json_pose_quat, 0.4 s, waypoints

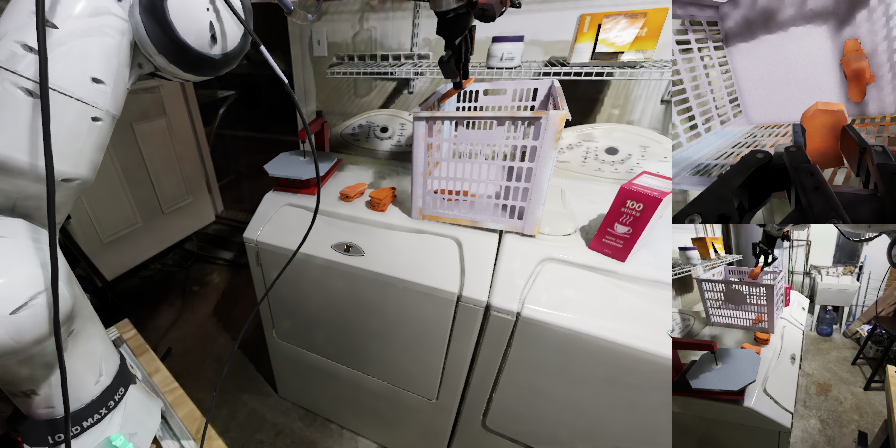R 830 -127 327, 45 -5 -89, -89 -5 -45, 33. Camera 44 -455 449, 62 58 -52, 67 -75 -4
{"arm": {"position": [0.830, -0.127, 0.327], "rotation": [0.142, -0.702, 0.674, -0.183], "gripper": 0.033}}

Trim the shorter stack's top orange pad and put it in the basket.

{"arm": {"position": [0.872, -0.124, 0.161], "rotation": [0.096, -0.839, 0.509, -0.168], "gripper": 0.000}}
